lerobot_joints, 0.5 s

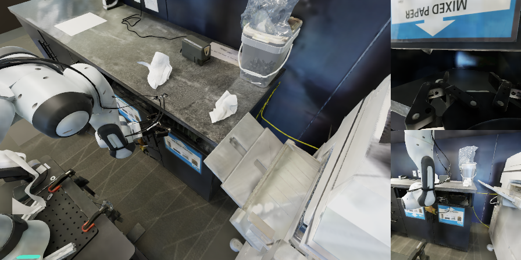R joints -8 59 21 -114 -154 102 157, 684 43 -126, 91 -35 -22, 35 94 -4, 88. Camera 290 -459 636, 46 39 -80, 65 -76 0
{"j1.pos": -8.5, "j2.pos": 58.9, "j3.pos": 20.8, "j4.pos": -114.5, "j5.pos": -153.9, "j6.pos": 101.8, "j7.pos": 157.3, "grip.pos": 100}

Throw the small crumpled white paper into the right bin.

{"j1.pos": -10.6, "j2.pos": 54.1, "j3.pos": 25.2, "j4.pos": -130.0, "j5.pos": -151.7, "j6.pos": 90.2, "j7.pos": 160.4, "grip.pos": 100}
